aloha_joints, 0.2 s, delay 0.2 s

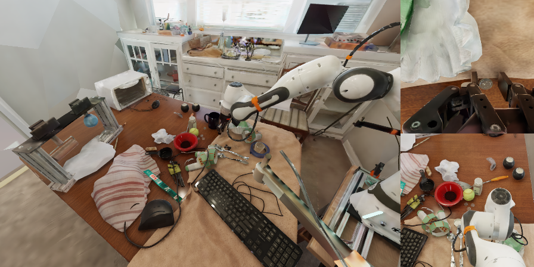R joints -1 55 16 -78 -17 139 2, 750 152 17, 12 6 -99, -28 96 2, 32. Camera 255 718 677, 58 -45 -68, -62 -79 0
[-0.024, 0.958, 0.278, -1.360, -0.297, 2.421, 0.038, 0.37]

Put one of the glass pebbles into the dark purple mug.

[-0.002, 0.980, 0.256, -1.338, -0.321, 2.439, 0.067, 0.37]
